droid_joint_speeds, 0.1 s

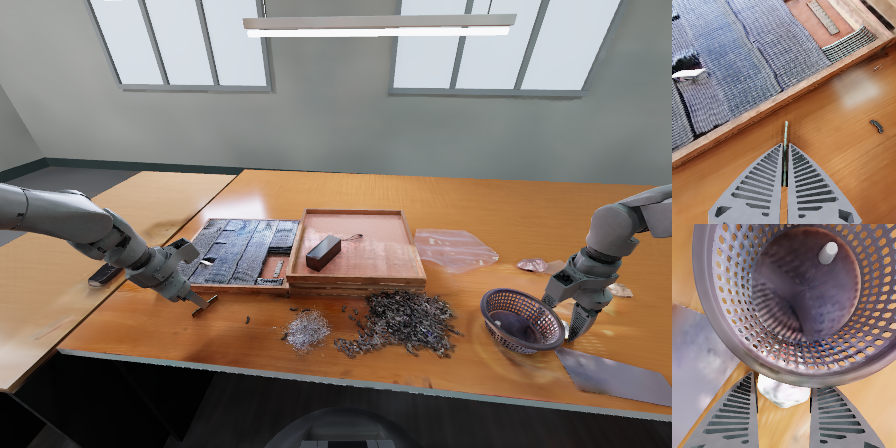R joints 32 -60 -149 -59 11 24 48, 337 -559 15, 2 -6 -100, 96 29 0, 72. L joints -38 63 147 -83 -80 26 -21, 407 401 22, 29 -20 -94, -57 -82 0, 4. Base. Camera -117 25 630, 84 0 -54, 0 -100 0

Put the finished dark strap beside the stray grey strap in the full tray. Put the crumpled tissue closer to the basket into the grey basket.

[0.02, -0.03, 0.00, -0.04, -0.04, 0.00, 0.01, 0.48, 0.00, 0.00, 0.00, 0.00, 0.00, 0.00, 0.00, 1.00, 0.000, 0.000, -0.01]
